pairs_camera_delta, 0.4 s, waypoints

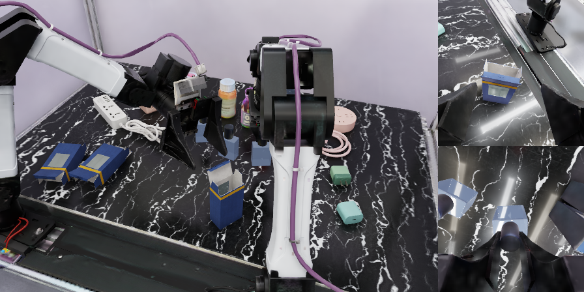R 109 -27 921, 1 46 89, 100 -1 0, 23. L -23 17 764, 67 58 -47, -71 29 -64, 86. Camera 651, 0 -78 -63

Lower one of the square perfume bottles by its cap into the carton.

R: position x=-7 y=-43 z=-61 rotation rx=-1.7 ry=-7.0 rz=-5.1 grip=-6 | L: position x=-36 y=-10 z=+23 rotation rx=-1.8 ry=-18.4 rz=+1.7 grip=+1
